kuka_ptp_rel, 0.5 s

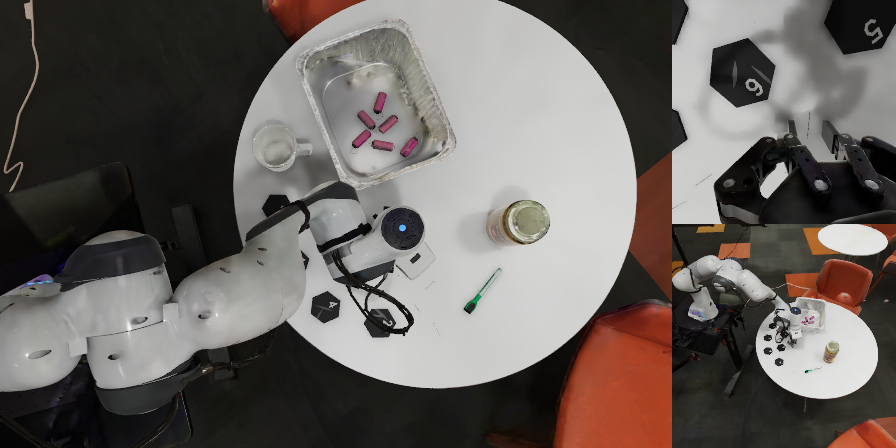R joints -13 59 12 -87 -18 144 27, 685 -32 12, 0 0 -100, 34 94 0, 37. Camera 564 -71 1207, 2 9 -100, 96 -28 0

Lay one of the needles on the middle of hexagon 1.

PTP_REL {A1 -0.13, A2 0.19, A3 0.07, A4 -0.09, A5 -0.13, A6 0.36, A7 -0.01}
GRIP(0.1)
